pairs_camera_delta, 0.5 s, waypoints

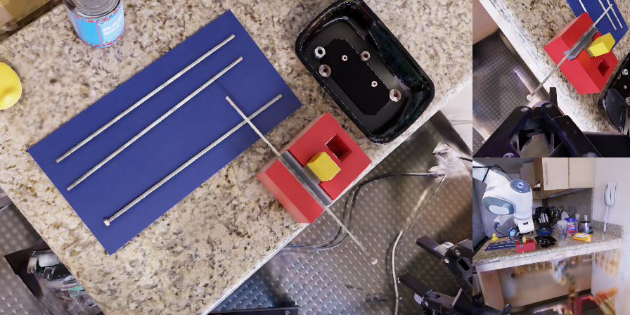R 230 133 605, -60 -45 66, 18 -88 -44, 56. Camera 708, 19 -11 -98

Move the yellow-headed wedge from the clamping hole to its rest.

position x=-45 y=-59 z=-2 rotation rx=+20.4 ry=+34.7 rz=-57.6 grip=-1
